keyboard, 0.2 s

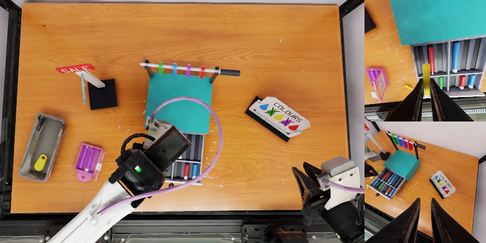R 258 474 -64, -25 72 65, 94 0 35, 18. L -67 638 -37, -3 99 12, 98 5 -20, 10. Camera 755, 2 100 8, 100 -2 0

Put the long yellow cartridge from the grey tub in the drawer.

R> x1 L> d45 f7 w6 i1 q1 l1 x4
